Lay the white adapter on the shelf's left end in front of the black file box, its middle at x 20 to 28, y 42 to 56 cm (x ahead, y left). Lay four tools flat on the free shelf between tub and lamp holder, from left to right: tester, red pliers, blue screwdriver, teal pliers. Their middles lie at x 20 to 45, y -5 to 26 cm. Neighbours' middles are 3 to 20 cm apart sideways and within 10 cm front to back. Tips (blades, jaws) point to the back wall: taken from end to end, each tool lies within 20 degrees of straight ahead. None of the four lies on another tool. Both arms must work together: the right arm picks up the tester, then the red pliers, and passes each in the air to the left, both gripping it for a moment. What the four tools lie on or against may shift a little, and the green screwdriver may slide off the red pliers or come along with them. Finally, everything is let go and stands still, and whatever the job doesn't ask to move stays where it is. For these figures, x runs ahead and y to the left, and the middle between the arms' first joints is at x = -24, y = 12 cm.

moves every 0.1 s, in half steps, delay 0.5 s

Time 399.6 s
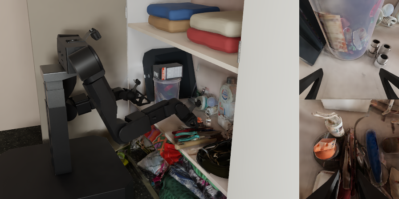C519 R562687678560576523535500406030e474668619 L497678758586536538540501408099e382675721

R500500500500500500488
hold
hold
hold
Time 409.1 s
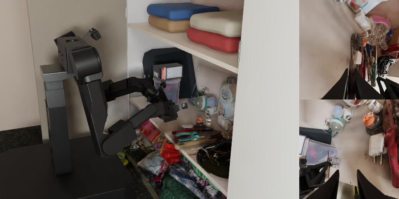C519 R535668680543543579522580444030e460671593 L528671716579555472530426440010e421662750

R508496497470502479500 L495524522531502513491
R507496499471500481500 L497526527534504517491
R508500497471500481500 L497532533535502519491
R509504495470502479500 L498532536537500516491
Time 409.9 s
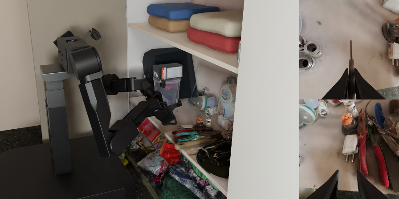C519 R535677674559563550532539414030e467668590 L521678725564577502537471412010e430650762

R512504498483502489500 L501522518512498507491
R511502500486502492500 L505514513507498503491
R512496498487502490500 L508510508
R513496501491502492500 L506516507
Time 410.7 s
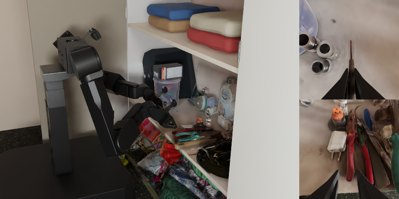C519 R535682671570565528533506406030e472666591 L519687731555581521538499407010e437644764

R512488503 L498518495
R512488503 L498514495
R510490502 L498510495
R504496502 L498510495
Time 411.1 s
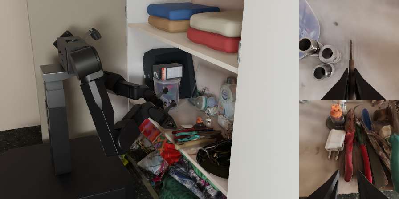C519 R535684671572565525532501405030e473666591 L521688733556580523538500407010e437644764

R503498499e493504506 L497508497
L498504499
hold
R494504504
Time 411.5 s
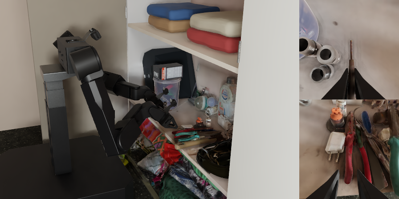C519 R536682671572564525532501405030e474665592 L521690733556580523538501407010e437644764

R496502505
R497502503
R499500502
hold
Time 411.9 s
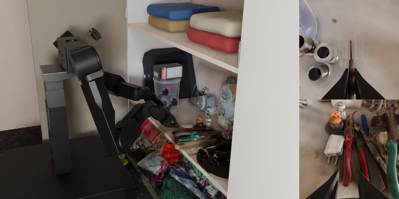C519 R537681670573563525532500405030e474665592 L521691732555580523538500408010e436645763

hold
hold
hold
hold
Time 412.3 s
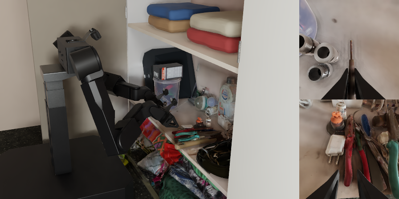C519 R537681671573563525532500405030e474666592 L521691732555581523538500408010e436645763

R502512501 L500500500500500500517
R507522503 L500500500500500500517
R509536504 L500500500500500500514
R509542504
R508540501 L496488498
R508536501 L494474498
R506528502 L497444492
R503522503 L500418485502504494500
R501512503 L512404488503506493500
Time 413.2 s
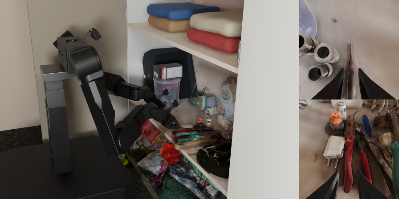C519 R539684672574562525532500405030e473666593 L521691732555581523538500408025e436645763

R499508502 L515412491503506493500
L510430491503506493500
L503444493504506495500
L503460499504504495500
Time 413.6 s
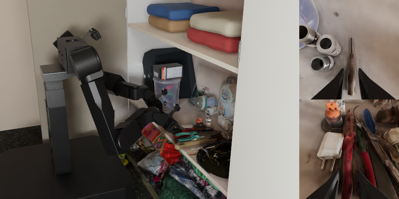C519 R541690672574563525532499405030e473667594 L518688731551583522541499409025e438644763

L507462499505504493500e505488504
L504464500e505490504
L503470493
L504466495
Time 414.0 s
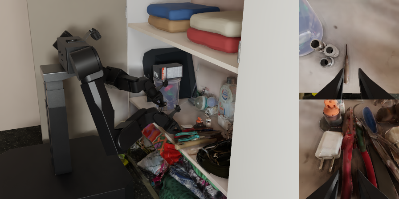C519 R542691672574563524532499405030e473667595 L519676729552583521540499408025e443637766

L508462497
L510460498500504494500
L506464496502504494500
L504470495
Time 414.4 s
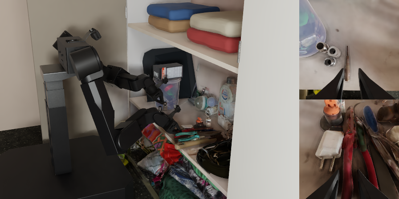C519 R542691672573563525532500405030e473667595 L519672729552582523540501408025e444635766

L506474496502504494500
L505480498
L503482497
L503482499
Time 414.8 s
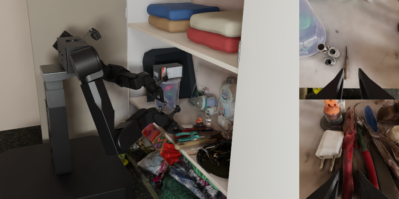C519 R541691672573563525532500405030e473667595 L519669728552582522540499408025e445633767

L503482499
L503486499
L502492501
hold
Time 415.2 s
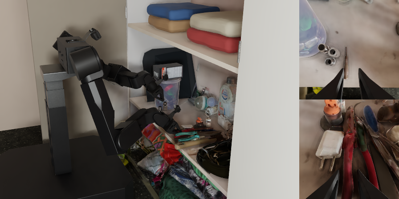C519 R541691672573563525532500405030e473667595 L519668728553582522540499408025e446633767

hold
hold
R500498500500500500469 L501498503502500501540
R500498500500500500469 L499500502502500501540
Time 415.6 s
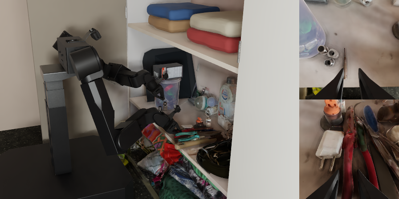C519 R541691672573563525532500405030e473667595 L520666727554581521538498408025e446632767

R500498500500500500483 L501500503500498500525
R500498500500500500483 L499502502500498500506
R500498500500500500483
hold
hold
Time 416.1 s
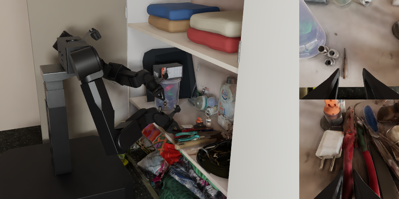C519 R541691672573563525532500405018e473667595 L520665727554581522538499407050e447631767

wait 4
R498490499
R494482498
R487472495
R479462493
R471452492499498491490
R462452488498496488490
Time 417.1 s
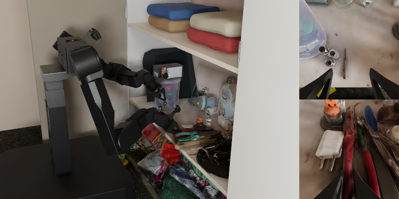C519 R541691672573564525532500405018e473667595 L520665727555581522539499408065e447631767

R462450497497492481490
R465444500495492476490
R472444510492490473490
R477446514488486467490
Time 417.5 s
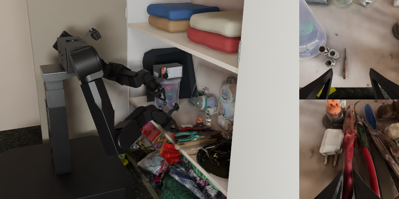C519 R538688672571566524531500405018e472667594 L520665727554581522539499408065e447631767

R481458514485486470490 L505484493492502494500
R486466513482486471490 L507468488483502489500
R491470516480486470490 L511446483471500481500
R494476515478488471490e504498500 L508442475467502481500
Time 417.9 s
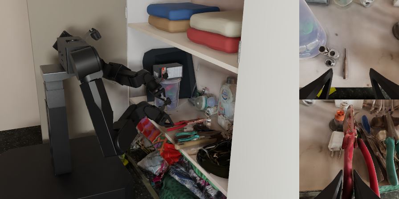C519 R531679671578558523534492406018e471667592 L520665727554581522539499408065e447631767

R501476513478490471490e508496501 L514444471465502481500
R500480515479490472490 L525446467464502476500
R497480518478488471490 L534460456462502477500
R501476518478488469490 L537474448461504479500
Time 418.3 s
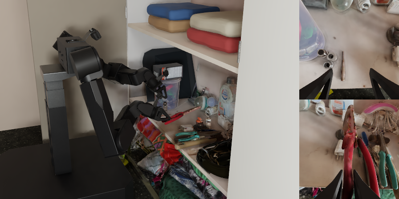C519 R527673674586544524539473412018e472666591 L522661727559579517538491408065e445632767

R505476513476488468490 L544478453463502480500
R505478513476488470490 L547486461464498483500
R504480510480492474490 L547498470469496487500
R505480509486494477490 L541508474473498491500
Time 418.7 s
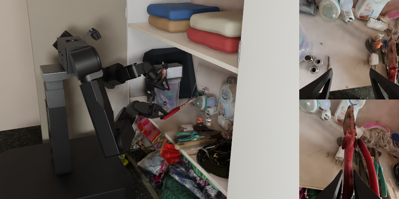C519 R524669678591532526539453421018e473666592 L526650722570572499534466412065e441639765

R507486505493496486490 L524514490486498498500
R509490499497498492490 L522522500493496501500
R510490498 L527520498
R510490498 L521522496494498504500
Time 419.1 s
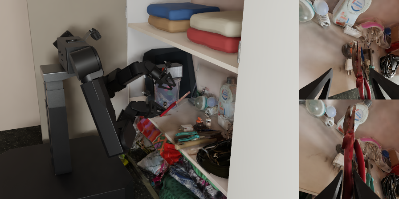C519 R523666682593520529535436432018e476664592 L534644712580558482523444421065e441649755

R510490498 L519520497494498504500
R507492499 L518516503
R503496499 L518516499
L518512499
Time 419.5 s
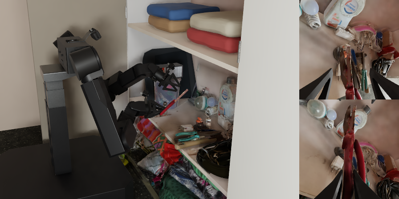C519 R522664683594515531532429437018e477664592 L541644708583551477520435427065e442653748

L512508503
L512508503
L514506502
L517510501
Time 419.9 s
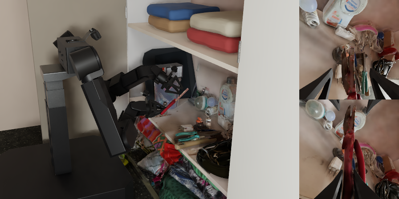C519 R523663683594513531531428437018e478663592 L544647707582552477521434428065e443654745

L513508501
L507504503
L505498504
L505498504
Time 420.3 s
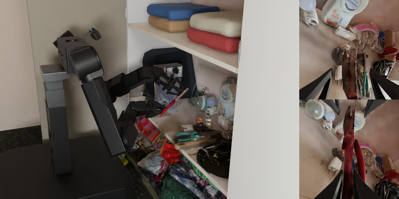C519 R523663683594513531530428437018e478663592 L546649706582552477521434428065e444654744

L505498504
L505498504
L504500502
hold
